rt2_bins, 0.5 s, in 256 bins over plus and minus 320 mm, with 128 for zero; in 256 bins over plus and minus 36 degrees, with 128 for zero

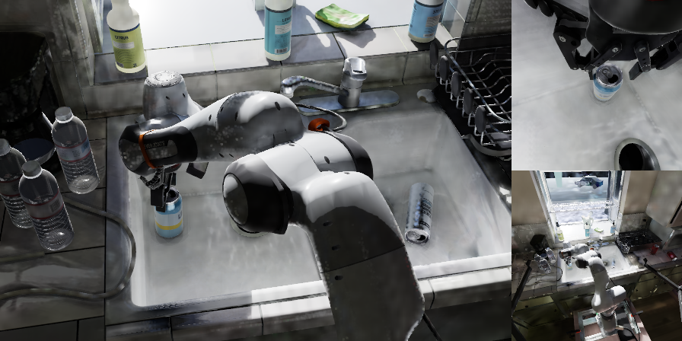R 705 289 -135, 2 9 -100, 94 -35 -1, 82. Camera -261 239 890, 70 -12 -71, -17 -99 0

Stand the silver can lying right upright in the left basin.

0 102 93 164 123 126 66 16
